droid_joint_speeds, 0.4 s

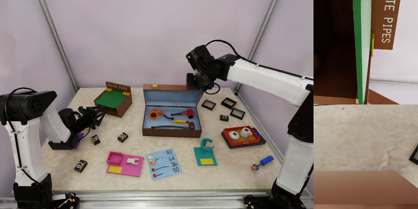R joints 38 106 102 -47 26 30, 420 -151 248, 71 1 -70, 0 -100 -2, 23. L joints -1 120 28 85 32 -88, 419 303 88, 84 -54 -9, 9 -3 100, 42. Camera -172 28 638, 76 -1 -65, -1 -100 1

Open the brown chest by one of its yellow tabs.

[-0.13, 0.24, 0.23, 0.23, -0.03, -0.17, 0.78, 0.01, 0.02, 0.00, 0.01, 0.02, 0.00, 0.54]
